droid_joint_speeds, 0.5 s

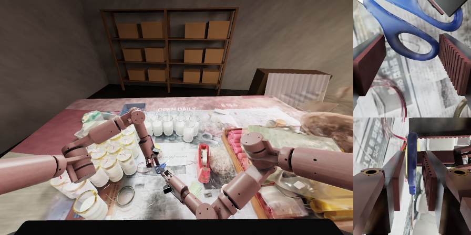R joints -31 111 -20 -78 -16 77 18, 393 78 90, 73 60 -35, 27 21 94, 15. L joints -137 -97 128 -68 -50 98 38, 427 116 79, -26 -24 -93, -96 16 23, 47. Torso joints 135. Base. Camera 53 2 703, 80 0 -60, -1 -100 0

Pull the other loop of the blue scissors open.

[-0.01, 0.01, 0.00, 0.05, 0.00, -0.04, 0.00, 0.94, 0.00, 0.00, 0.00, 0.00, 0.00, 0.00, 0.00, 0.54, 0.000, 0.000, 0.000, 0.000]
